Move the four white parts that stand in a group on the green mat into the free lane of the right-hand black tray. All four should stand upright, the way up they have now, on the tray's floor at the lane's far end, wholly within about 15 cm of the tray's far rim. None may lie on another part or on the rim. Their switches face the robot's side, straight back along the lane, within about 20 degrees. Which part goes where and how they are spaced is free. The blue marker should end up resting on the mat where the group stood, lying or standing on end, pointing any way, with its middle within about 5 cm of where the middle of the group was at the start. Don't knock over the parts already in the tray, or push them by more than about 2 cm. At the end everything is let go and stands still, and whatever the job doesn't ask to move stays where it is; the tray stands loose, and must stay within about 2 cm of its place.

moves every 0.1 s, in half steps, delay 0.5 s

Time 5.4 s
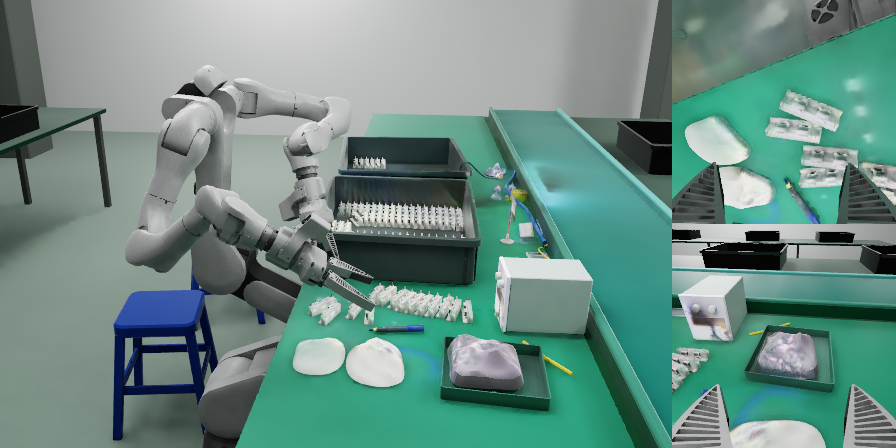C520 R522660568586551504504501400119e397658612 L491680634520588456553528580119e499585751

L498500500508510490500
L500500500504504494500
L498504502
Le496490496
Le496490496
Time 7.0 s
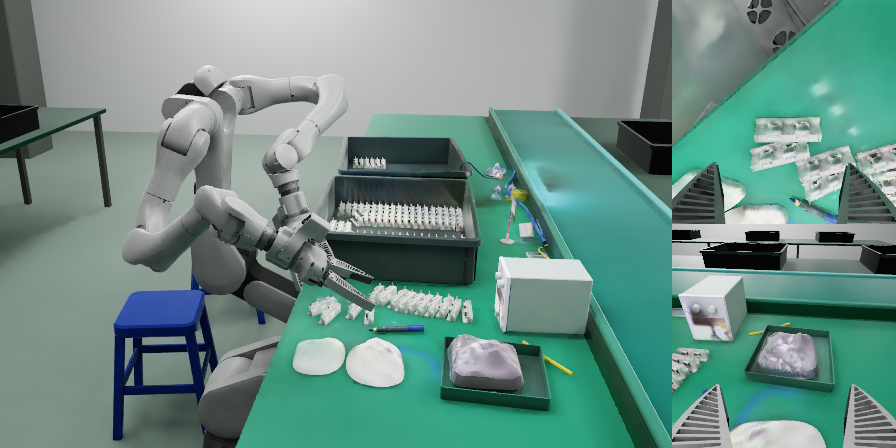C520 R522660568586551504504501400119e395657611 L488690638530589466574500568119e494569732

L502520496498500498495
L502512496498500498495
L502504496498500500492
L504500496500500500492
L506498496500500498492e496494494
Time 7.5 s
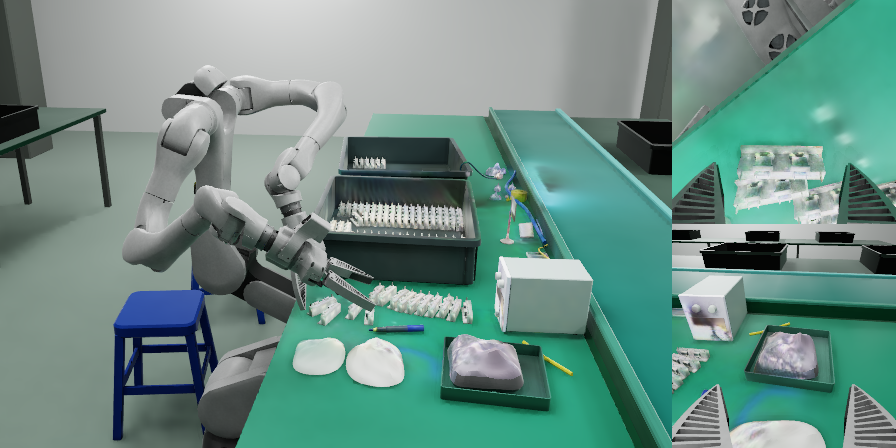C520 R522660568586551504504501400119e395657611 L489704638531589467572500569119e493574727

L502498498500500498492
L502500500500500500492
L500500500500500500492
L502500502500500500492
L502500500500500500492
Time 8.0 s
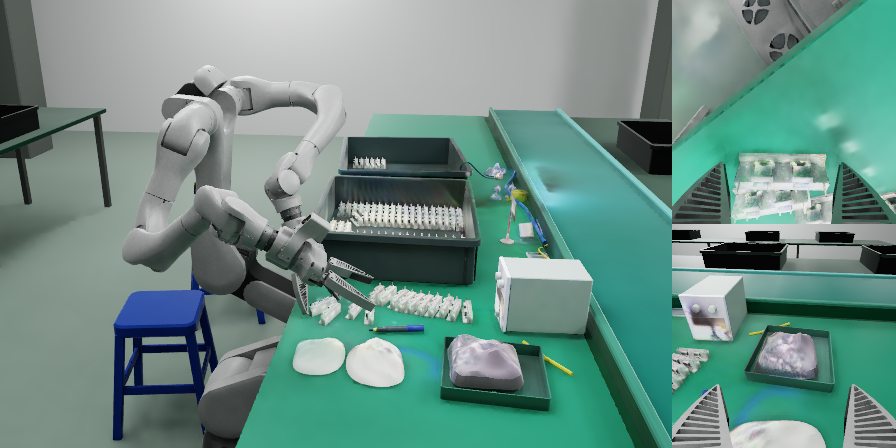C520 R522660568586551504504501400119e395657611 L489706638531589467572501569106e493576726

L502500500500500500492
L500500500500500500495
L500500500500500500495
L500494500500500500506
L500486500
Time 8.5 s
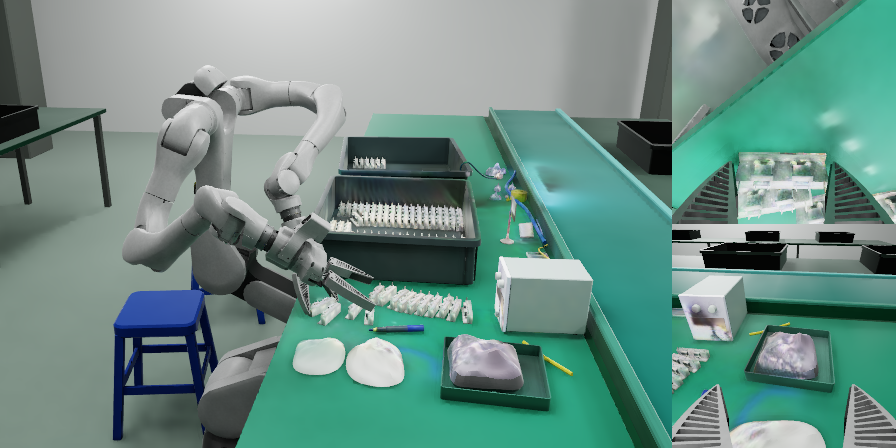C520 R522660568586551504504501400119e395657611 L490706637531589467572501569091e492576726

L500474500
L502466500
L502466500
L502468500
L502482500
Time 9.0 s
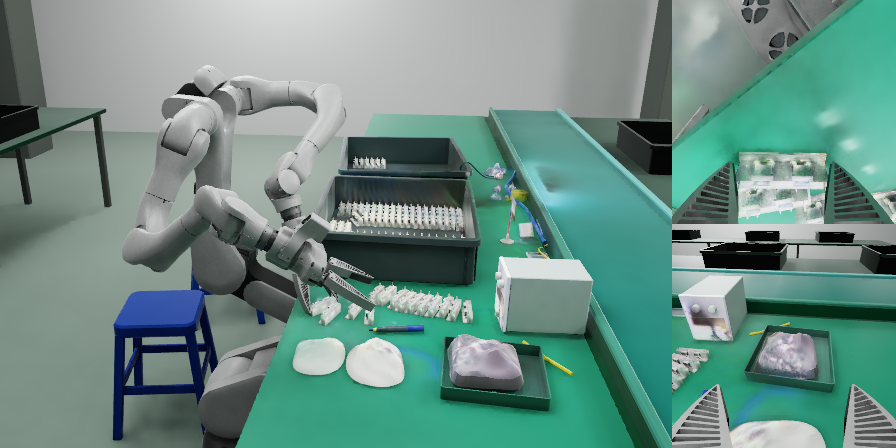C520 R522660568586551504504501400119e395657611 L490705638531589467572501569091e492575726

L502492500e496486496
Le496490496
hold
hold
hold
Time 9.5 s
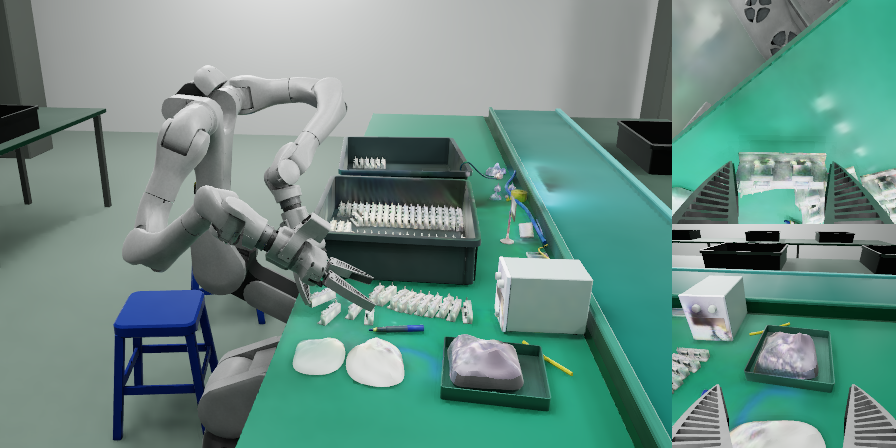C520 R522660568586551504504501400119e395657611 L490699637531589466572501569091e492570728

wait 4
L502484502
L504468504
L512446512500498500500
L517432518500496500500
L527414525500494498500e489426536
L535404533502492498500e483414545
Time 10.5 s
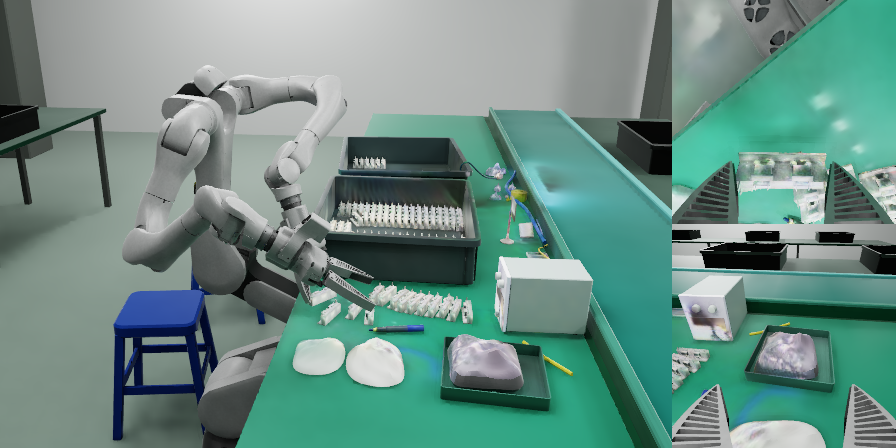C520 R522660568586551504504501400119e395657611 L490698637531589467572501569091e492568728

L555394548500488498500
L568398566500486498500
L585418583500484498500
L593436593500484498500e479446597
L595464603500482498500e481464593
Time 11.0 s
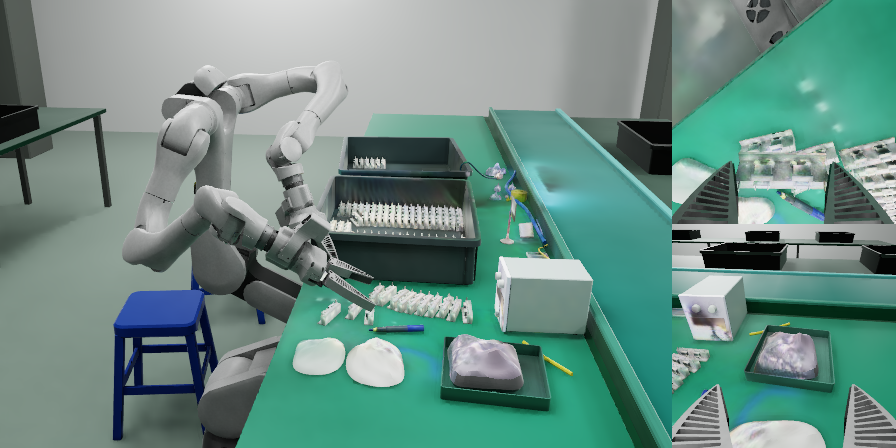C520 R522660568586551504504501400119e395657611 L492682641531589467570501571091e491557735

L597476603500482498500
L597488603500480498500
L599492601498480498500
L599496603498480498500
L599498605500480498500
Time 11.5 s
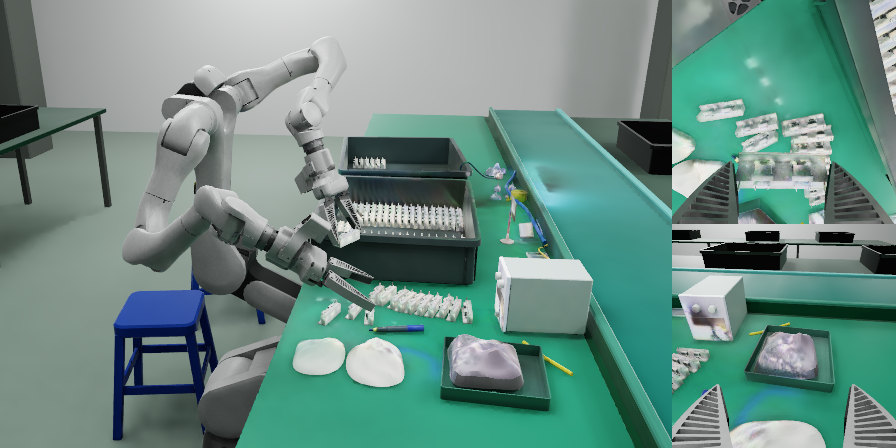C520 R522660568586551504504501400119e395657611 L509663659535589472561501579091e488543756

L597500605500480500500
L597502605498480500500
L595506607498480498500e490530558
L593510609500480498500e492534550
L589520611500480500500
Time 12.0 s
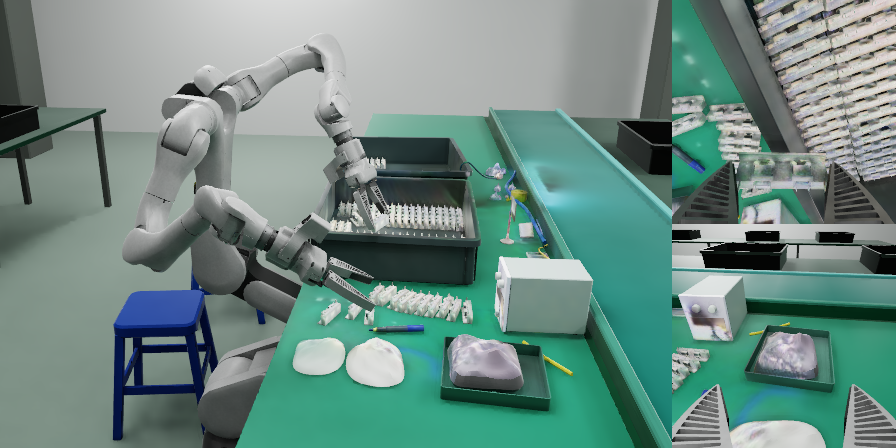C520 R522660568586551504504501400119e395657611 L532662685540589478547500588091e485542775

L587522611500482500500
L585524613500484500500
L585526613502486500500
L583530614502486502500
L581532614500488502500e510534510
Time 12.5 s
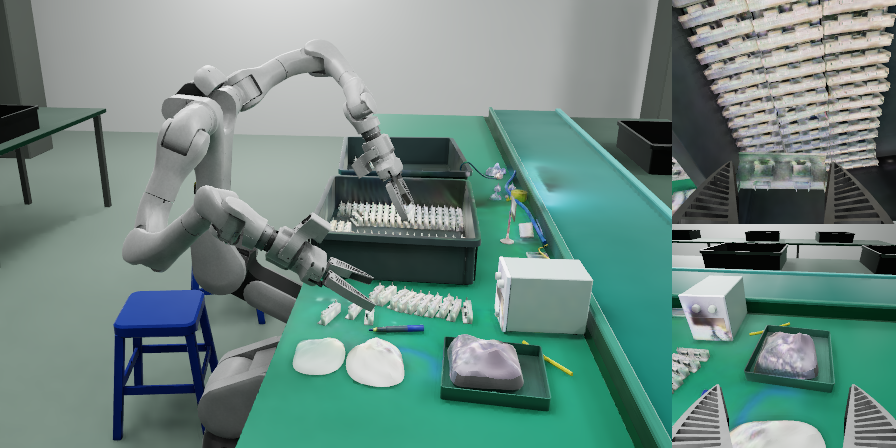C520 R522660568586551504504501400119e395657611 L555664711544589485532501595091e482547788

L575532608502492500500e512536506
L565536602
L559542582
L556546566
L543556547
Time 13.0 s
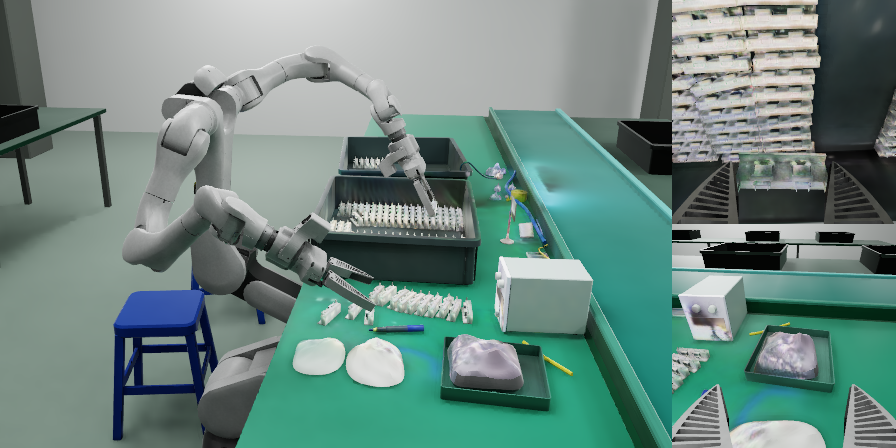C520 R522660568586551504504501400119e395657611 L577669737545589490520501598091e483553792

L535560533
L527556517
L520550511
L514538508
L510530506
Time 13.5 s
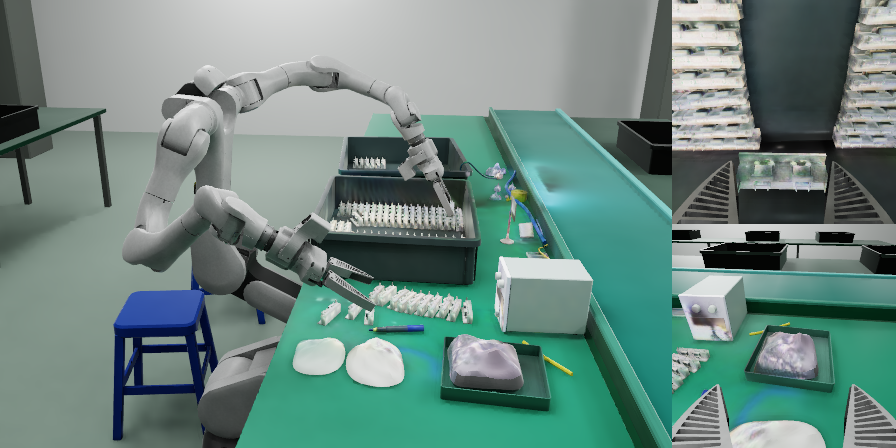C520 R522660568586551504504501400119e395657611 L594678756546588491517501598091e487560789

L506516506
L500508506
L500504508
L500502508
L500502510
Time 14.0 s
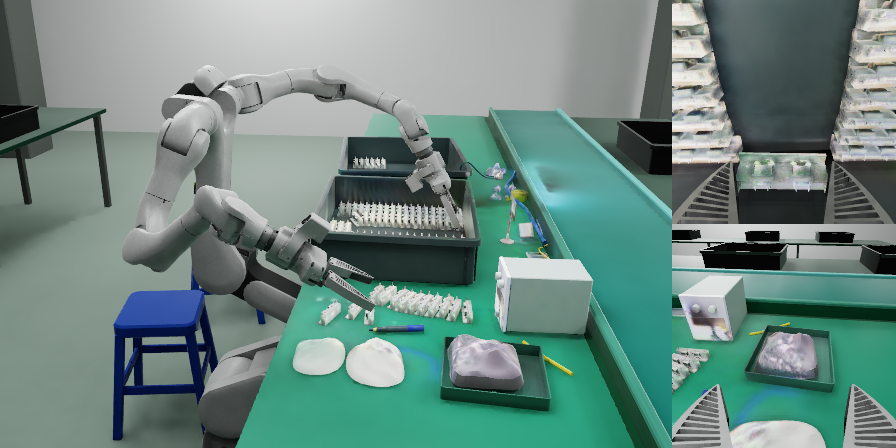C520 R522660568586551504504501400119e395657611 L600688759545589491517501598091e493567782

L500502510
L500502506
L500502504
L500502504
hold
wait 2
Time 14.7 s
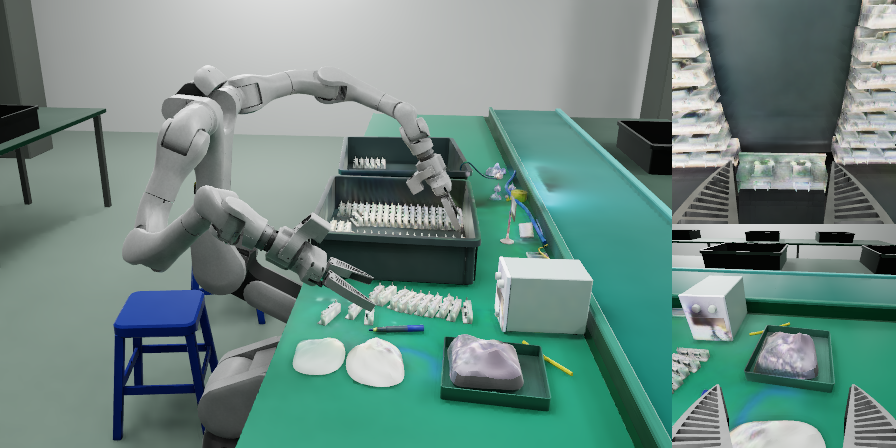C520 R522660568586551504504501400119e395657611 L600690759545589491517501598091e493568781

hold
L508514498
L516526496
L512536494
L506540494
L502534494
L500526494
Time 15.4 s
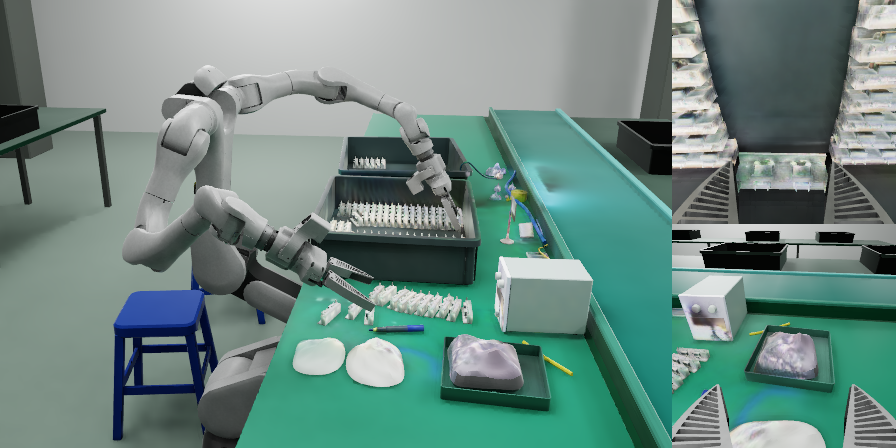C520 R522660568586551504504501400119e395657611 L601690760545589492517500599091e494569781

L500514496
L500508498
L502504496
L502502496
hold
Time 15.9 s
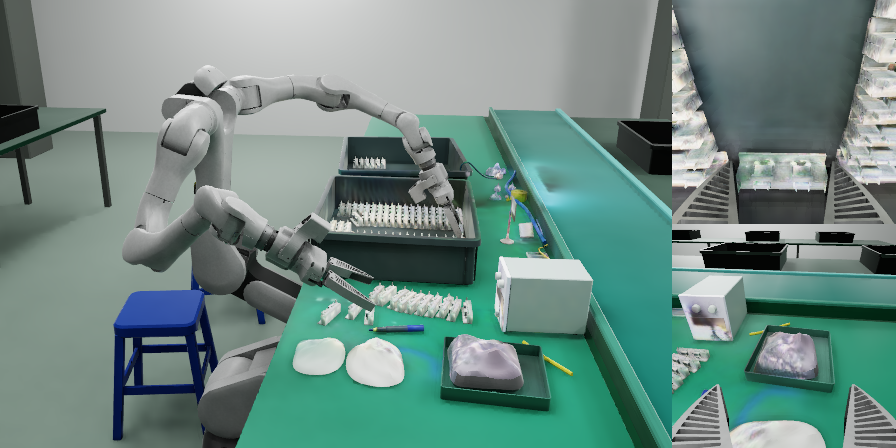C520 R522660568586551504504501400119e395657611 L602698759545589492517500599091e496574776

hold
hold
hold
hold
hold
